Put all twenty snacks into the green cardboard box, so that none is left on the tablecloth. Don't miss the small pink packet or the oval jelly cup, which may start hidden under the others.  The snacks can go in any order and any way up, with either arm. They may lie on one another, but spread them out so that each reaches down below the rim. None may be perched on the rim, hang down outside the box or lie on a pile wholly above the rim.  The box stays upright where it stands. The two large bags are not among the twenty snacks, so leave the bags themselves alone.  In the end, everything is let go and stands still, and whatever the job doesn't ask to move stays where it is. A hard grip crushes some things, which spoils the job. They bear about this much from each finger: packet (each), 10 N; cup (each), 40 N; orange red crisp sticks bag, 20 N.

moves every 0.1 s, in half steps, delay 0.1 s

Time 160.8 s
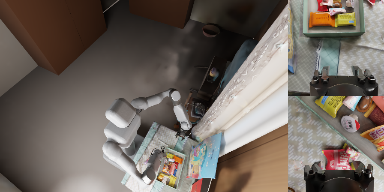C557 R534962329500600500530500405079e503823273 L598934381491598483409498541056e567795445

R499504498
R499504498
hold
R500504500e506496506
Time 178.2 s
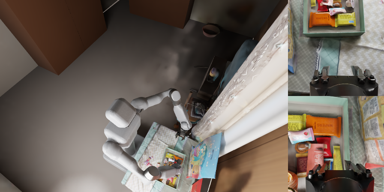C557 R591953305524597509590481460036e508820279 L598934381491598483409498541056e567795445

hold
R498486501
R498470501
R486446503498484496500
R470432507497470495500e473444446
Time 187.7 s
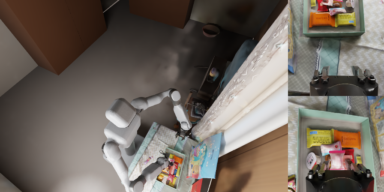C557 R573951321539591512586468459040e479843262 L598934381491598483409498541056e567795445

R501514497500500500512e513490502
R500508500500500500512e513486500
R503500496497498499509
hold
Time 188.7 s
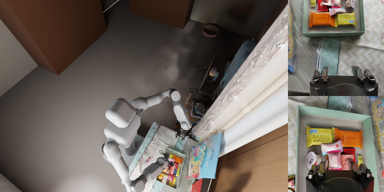C557 R573952321539591511586468460051e482840262 L598934381491598483409498541056e567795445

R455426509506512511500
R418444517503514514492
R387468513500512516492e544374485
R363492519500512521494
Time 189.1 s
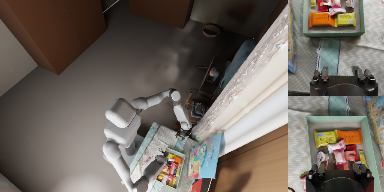C557 R562941323533594511583476449047e487822257 L598934381491598483409498541056e567795445

R365498520501514522500
R365500523499516523500e523452508
R366498522496516522500e525460514
R370508525494514523500
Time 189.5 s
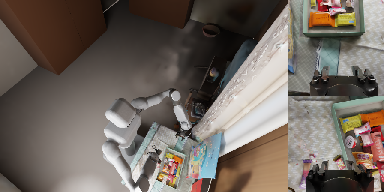C557 R534940327519598507578489439044e491811257 L598934381491598483409498541056e567795445

R369520523494516526500
R401546519494514523500e532524535
R437566514494510519500e541532546
R477562499494506510500
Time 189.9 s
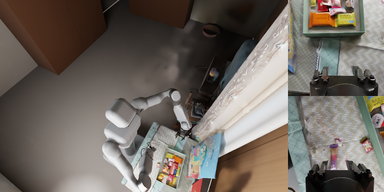C557 R512946331503600501573499431044e496812262 L598934381491598483409498541056e567795445

R494548497
R501532497e526496527
R497522499e532484530
R502510495
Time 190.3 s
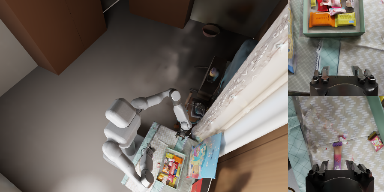C557 R510955331500600500571500430044e501816268 L598934381491598483409498541056e567795445

R499504494
hold
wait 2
R500506500501502502495
R500512500501504502495
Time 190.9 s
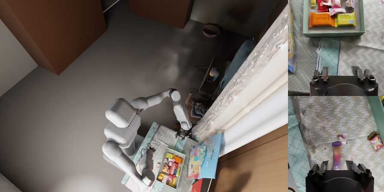C557 R510956331500600500571500430043e503815270 L598934381491598483409498541056e567795445

R500510500500504500495
R496510502500502500495e513496516
R498514501e517494518
R501516497
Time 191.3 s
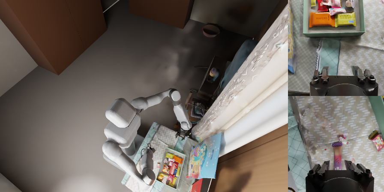C557 R510958331500600500570500428037e504815271 L598934381491598483409498541056e567795445

R503516496
R500516500
R500516500
R498514501
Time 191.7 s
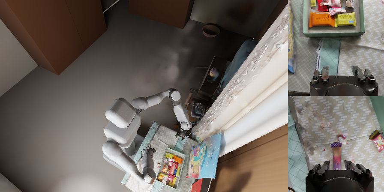C557 R511961331500600500570500428036e505816273 L598934381491598483409498541056e567795445

R498510501
R498508501
R500508500
R498508501
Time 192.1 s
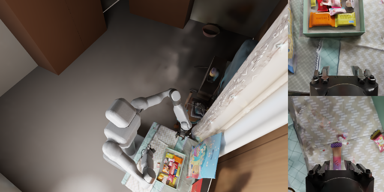C557 R510963331500600500570500428036e505818273 L598934381491598483409498541056e567795445

R500508500
R498508501
R500500500
hold
R500498500
hold
R500500500500500500495
R498504501500500500495
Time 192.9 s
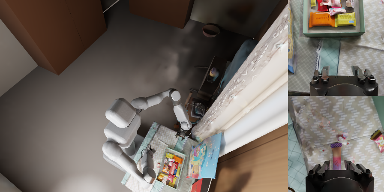C557 R511963331500600500570500428035e505818273 L598934381491598483409498541056e567795445

R498504501500500500495
R500502500500500500495
R498502501500500500495
R498502501501500502495
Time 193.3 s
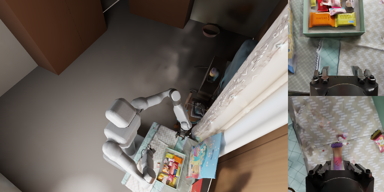C557 R511963331500600500570500428029e505818273 L598934381491598483409498541056e567795445

R500500500500500500495
hold
hold
hold
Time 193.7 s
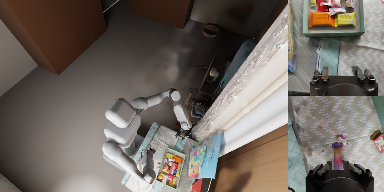C557 R511963330500600500570500428025e505818273 L598934381491598483409498541056e567795445

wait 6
R500478500
R500458500
R509426500
R510404501
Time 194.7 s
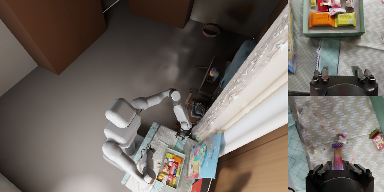C557 R510958330499600499570500428025e505814272 L598934381491598483409498541056e567795445

R542408502504492491500
R569422501507486483500
R548458497503492489500e502450499
R516486500e507476508
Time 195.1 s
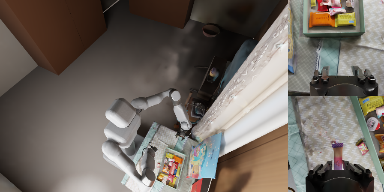C557 R518942330506600502573497432025e503801268 L598934381491598483409498541056e567795445

hold
R503498496
R504498498
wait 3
R530496500502494492500
R558494498505490484500
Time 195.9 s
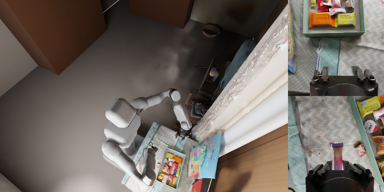C557 R520941331507600503574497433025e504798269 L598934381491598483409498541056e567795445

R595496492504488482500
R617498489502488483500
R637498490501488481500
R638498491501488481500
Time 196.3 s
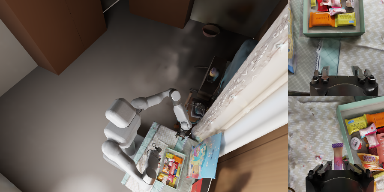C557 R539940330518598508579490440025e505797271 L598934381491598483409498541056e567795445

R639498489499490482500
R637498490500490484500e509528513
R637498492499490485500e508538511
R635500489497492486500
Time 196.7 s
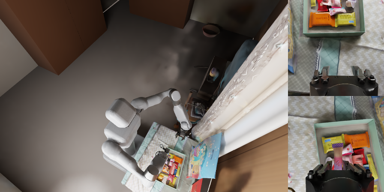C557 R566940329528595511583481448025e509799276 L598934381491598483409498541056e567795445

R637504492497490486500
R635510489497490486500e518554538
R605534484493490488500e508576527
R577554488494492489500
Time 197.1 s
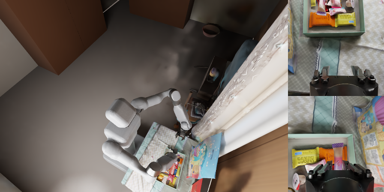C557 R592941329536592511585472456025e513807282 L598934381491598483409498541056e567795445

R539554497499496494500
R519544492
R508530493
R502522499
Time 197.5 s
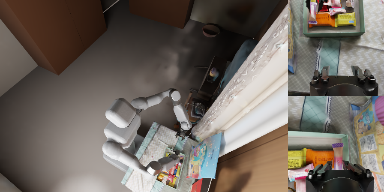C557 R599951328539591511586468459025e513820287 L598934381491598483409498541056e567795445

R502510499500500500512
R499506498500500500512e488524491
R501502497500500500509e488520491
R497504499
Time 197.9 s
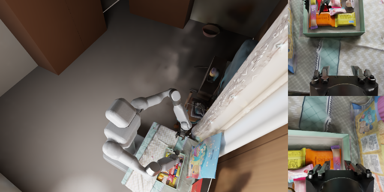C557 R600953328540591511586468460035e511824286 L598934381491598483409498541056e567795445

hold
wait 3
R500484500
R499466498
R490448499508516502500
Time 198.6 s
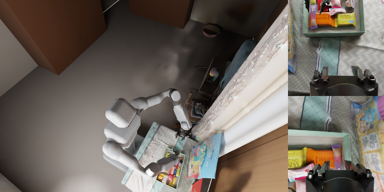C557 R599952327539591511586468459036e510824284 L598934381491598483409498541056e567795445

R475442500517534507500e466490441
R445450500524540510531e449502426
R425460504526542511531
R408482502521542514521
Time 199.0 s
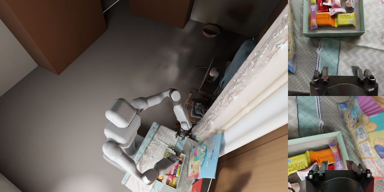C557 R592941325538592512573478436054e503822273 L598934381491598483409498541056e567795445

R405492506521540514505
R404498507518542517500e451510456
R406500498515544519500e463494465
R410496498510542519500
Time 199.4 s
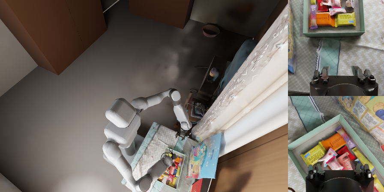C557 R574940323531594512549495413067e491825261 L598934381491598483409498541056e567795445

R408498490510544522500
R408498497506544524500e477498483
R410500497503546526500e492486489
R417512493497544524500
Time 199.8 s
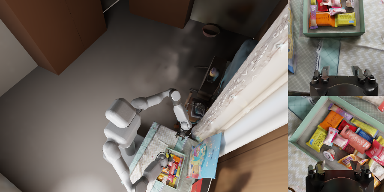C557 R555940321518598509516506401067e485826257 L598934381491598483409498541056e567795445

R418528487494546526500
R437548497494540523500e516518521
R467558502493532517500e528522530
R486556494494516510500
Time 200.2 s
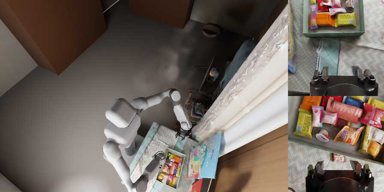C557 R541947320503600502484502401067e486829259 L598934381491598483409498541056e567795445

R494548494
R500532496
R499522498
R500512500
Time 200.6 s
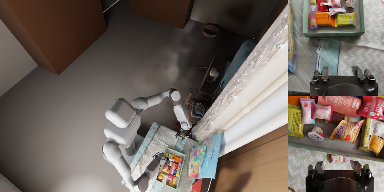C557 R540955319500600500480500402067e488832262 L598934381491598483409498541056e567795445

R498506501e507492501
Re507490501
hold
hold
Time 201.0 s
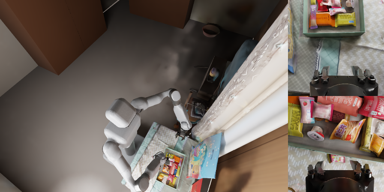C557 R539956319499600500480499402067e489832263 L598934381491598483409498541056e567795445

hold
R503504501502502499495
R504510503502502499495
R500510500
R498510501
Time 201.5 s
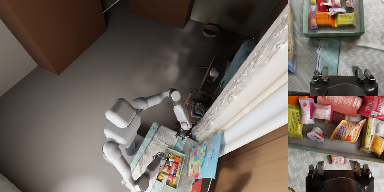C557 R540957319500600500479500402063e489832263 L598934381491598483409498541056e567795445

R498514501
R498518501e512498509
R498518501e512496509
R501514497
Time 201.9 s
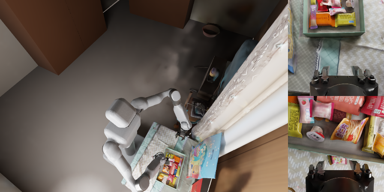C557 R540960320500600501479501402062e490833264 L598934381491598483409498541056e567795445

R501514497
R499514498
R497512499
R498508501
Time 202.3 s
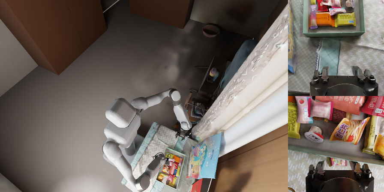C557 R540962319500600500479500402062e491834265 L598934381491598483409498541056e567795445

R498508501
R498508501
R497508499
R498506501e510496506
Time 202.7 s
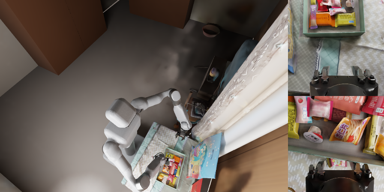C557 R540964319500600500479500402062e491834266 L598934381491598483409498541056e567795445

R498506501e510494506
R500500500
R500500500
hold
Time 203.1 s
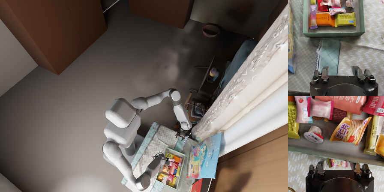C557 R540964320500600501479501402062e492833266 L598934381491598483409498541056e567795445

hold
R500500500500500500495
R500504500500500500495
R499504498500500500495
R499504498500500500495
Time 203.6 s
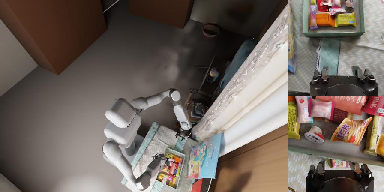C557 R540964320500600501479501402058e492833266 L598934381491598483409498541056e567795445

R498504496500500500495
R497504495498500501495
R500500500500500500495
hold
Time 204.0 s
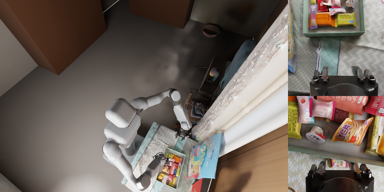C557 R540964321500600501479501402053e492833266 L598934381491598483409498541056e567795445

hold
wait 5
R495478503
R488456504
R489422513
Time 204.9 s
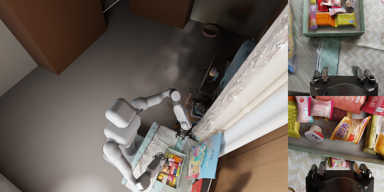C557 R539961320500600501479501402052e491832265 L598934381491598483409498541056e567795445

R487400518
R524404523507502487500
R560418527509506479500e483476477
R543454516507504487500
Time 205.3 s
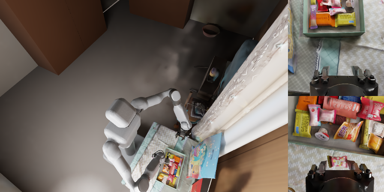C557 R541944322505600503477504403052e489824259 L598934381491598483409498541056e567795445

R514484509
R499498503
R500498504
R498498505
